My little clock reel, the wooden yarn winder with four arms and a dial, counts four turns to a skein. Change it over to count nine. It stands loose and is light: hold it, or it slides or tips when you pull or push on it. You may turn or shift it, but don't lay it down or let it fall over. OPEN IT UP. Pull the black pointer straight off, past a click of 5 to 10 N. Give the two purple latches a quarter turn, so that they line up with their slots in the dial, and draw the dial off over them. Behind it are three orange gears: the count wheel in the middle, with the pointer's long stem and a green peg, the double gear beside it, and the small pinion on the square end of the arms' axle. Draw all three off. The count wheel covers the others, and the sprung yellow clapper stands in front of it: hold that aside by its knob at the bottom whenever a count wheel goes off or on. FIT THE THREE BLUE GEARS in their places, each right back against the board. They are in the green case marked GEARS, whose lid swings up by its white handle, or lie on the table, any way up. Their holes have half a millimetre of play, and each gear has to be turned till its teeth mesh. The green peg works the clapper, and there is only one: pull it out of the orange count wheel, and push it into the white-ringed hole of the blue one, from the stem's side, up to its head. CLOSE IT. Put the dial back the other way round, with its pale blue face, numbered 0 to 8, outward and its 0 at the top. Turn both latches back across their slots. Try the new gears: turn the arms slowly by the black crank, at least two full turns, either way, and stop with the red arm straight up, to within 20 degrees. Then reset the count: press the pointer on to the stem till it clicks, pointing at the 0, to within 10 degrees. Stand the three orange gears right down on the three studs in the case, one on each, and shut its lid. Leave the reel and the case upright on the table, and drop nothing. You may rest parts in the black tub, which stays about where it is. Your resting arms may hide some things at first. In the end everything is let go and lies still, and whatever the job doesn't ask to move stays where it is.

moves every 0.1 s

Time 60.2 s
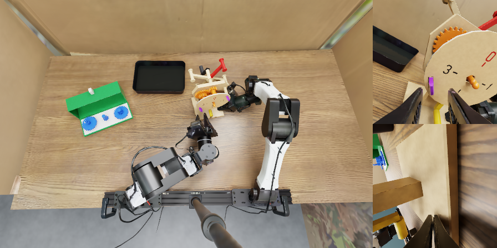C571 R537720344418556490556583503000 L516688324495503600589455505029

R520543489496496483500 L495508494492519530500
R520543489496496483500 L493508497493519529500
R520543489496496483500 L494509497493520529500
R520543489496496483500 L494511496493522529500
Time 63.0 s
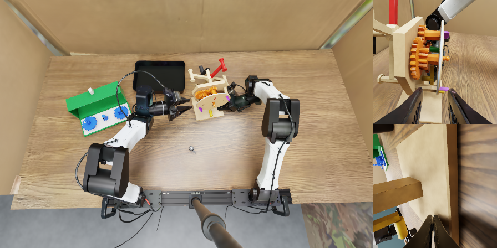C571 R537720344418556490556583503000 L504680333595520524525496403029

R520543489496496483500 L511515500502505501500
R520543489496496483500 L510514499501505501500
R520543489496496483500 L508515498500504502500
R520543489496496483500 L507514498500504502500
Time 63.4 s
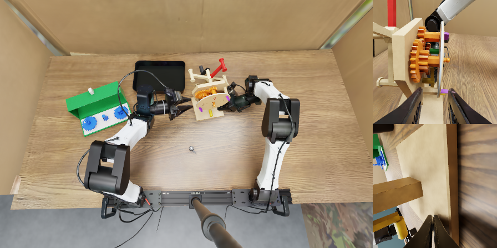C571 R537720344418556490556583503000 L505680333596519522523497403029

R520543489496496483500 L507514497500503502500
R520543489496496483500 L507515497500503502500
R520543489496496483500 L506516497500503502500
R520543489496496483500 L505513498500503502500
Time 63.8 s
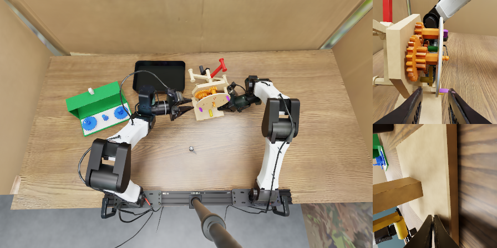C571 R537720344418556490556583503000 L506682333596520521522496403029

R520543489496496483500 L502508499
R520543489496496483500 L502503499
R520543489496496483500
R520543489496496483500
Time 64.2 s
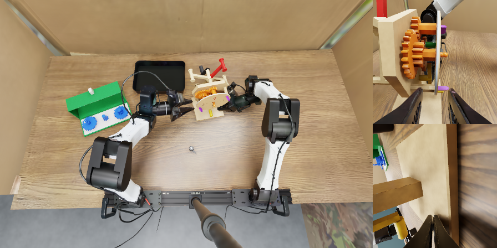C571 R537720344418556490556583503000 L507684333596521519520498402029

R520543489496496483500
R520543489496496483500
R520543489496496483500 L501501500500500496500
R520543489496496483500 L502502500501500492500
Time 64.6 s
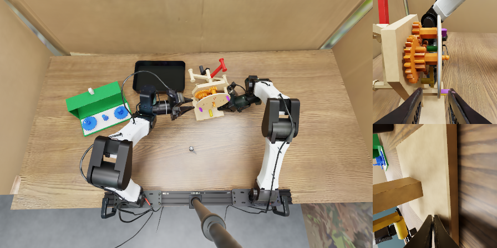C571 R537720344418556490556583503000 L507681335596517520520505402029

R520543489496496483500 L503507497498500489500
R520543489496496483500 L502517491491500488500
R520543489496496483500 L503521490487501488500
R520543489496496483500 L503520491485501488500
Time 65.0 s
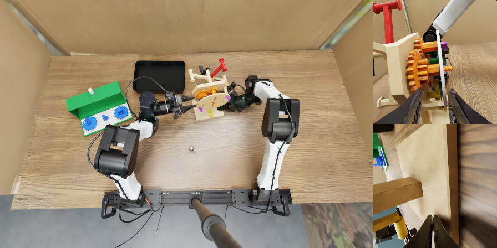C571 R537720344418556490556583503000 L509681335598500520520513403029

R520543489496496483500 L507517493484500492500
R520543489496496483500 L509515495483500496500
R520543489496496483500 L507509497488499498500
R520543489496496483500 L505506500492497499500
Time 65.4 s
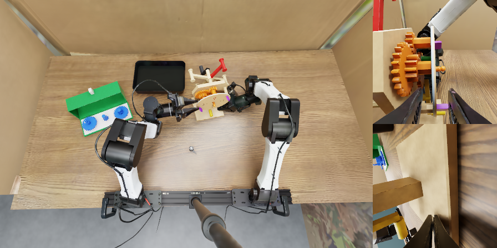C571 R537720344418556490556583503000 L512684333599497516516503401029

R520543489496496483500 L505505502495497499500
R520543489496496483500 L505504504496496499500
R520543489496496483500 L506503506496495499500
R520543489496496483500 L506500508497495499500
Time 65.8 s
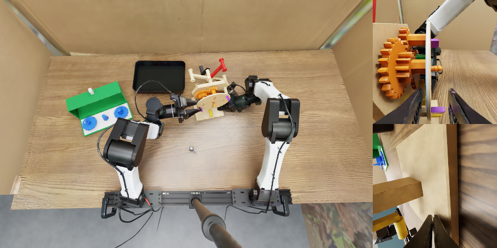C571 R537720344418556490556583503000 L515685332599498515515500401029

R520543489496496483500 L504499508498495499500
R520543489496496483500 L501500508498495499500
R520543489496496483500 L499502507497495500500
R520543489496496483500 L499501507497495500500
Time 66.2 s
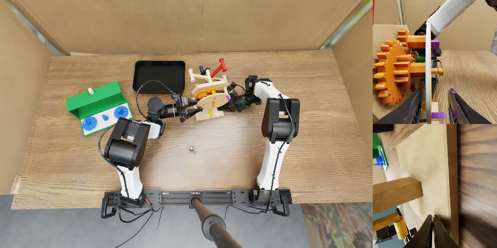C571 R537720344418556490556583503000 L516685333599498515515500401029

R520543489496496483500 L499500506498495500500
R520543489496496483500 L498499506499495499500
R520543489496496483500 L498499505499496499500
R520543489496496483500 L499499503
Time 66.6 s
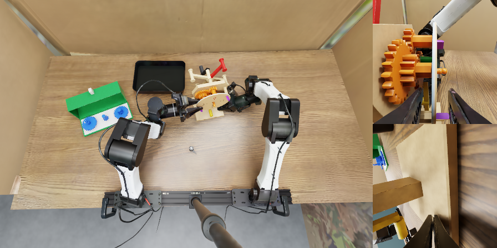C571 R537720344418556490556583503000 L516685334598497519519499402029

R520543489496496483500
R520543489496496483500
R520543489496496483500
R520543489496496483500 L499501498
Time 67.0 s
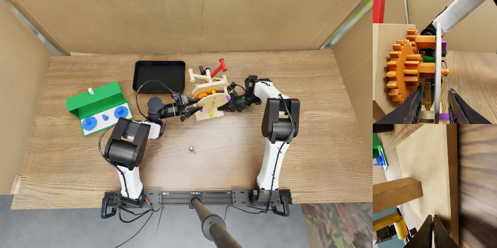C571 R537720344418556490556583503000 L516684335598497520520498402029

R520543489496496483500 L499501498
R520543489496496483500 L500501498
R520543489496496483500 L500502498
R520543489496496483500 L500502498
R520543489496496483500 L500502498
R520543489496496483500 L500502498
R520543489496496483500 L500502498
R520543489496496483500 L500502498
R520543489496496483500
